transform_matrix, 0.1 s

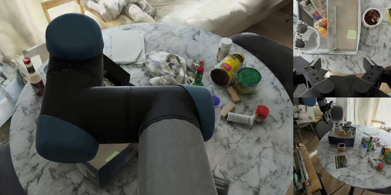R 536 -7 298, 24 5 -97, -82 -52 -22, 85. Camera 146 -10 806, 62 -22 -76, -33 -94 0
matrix: 0.514 -0.825 0.235 0.536 -0.854 -0.519 0.046 -0.007 0.084 -0.224 -0.971 0.298; gripper: 0.085

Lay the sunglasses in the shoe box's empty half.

matrix: 0.388 -0.850 0.356 0.647 -0.920 -0.379 0.100 0.017 0.050 -0.367 -0.929 0.261
